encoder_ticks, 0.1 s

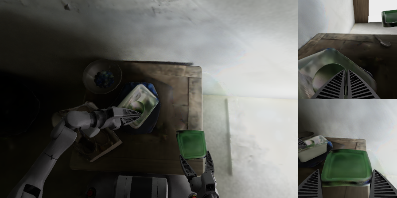R joints -130 -31 10 -146 23 1 -10, 316 -224 126, 90 18 -40, 18 -98 -3, 110. L joints 46 43 17 -112 -8 26 -53, 502 36 88, 33 -74 -58, -94 -29 -16, 4. Camera 39 -41 1318, 41 2 -91, 5 -100 0
570,1697,2162,386,2304,2063,1938,110,2570,2538,2246,771,1955,2346,1451,4

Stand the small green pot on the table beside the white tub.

570,1697,2162,386,2304,2063,1938,105,2555,2552,2214,708,1929,2420,1426,0
